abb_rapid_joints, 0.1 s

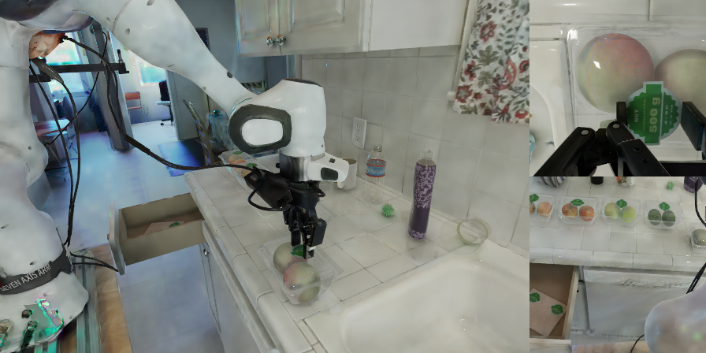R joints -18 15 -10 -123 1 138 -21, 496 -269 94, -2 -3 -100, 12 99 -4, 49. Camera 166 -698 489, 46 80 -38, 85 -52 -6
MoveAbsJ [-17.7,15.1,-10.2,-123.1,1.2,137.8,-20.6], vmax, fine, tool0;
g_MoveTo 48.7;

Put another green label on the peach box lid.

MoveAbsJ [-18.4,14.8,-9.7,-123.4,4.1,137.4,-23.9], vmax, fine, tool0;
g_MoveTo 8.8;
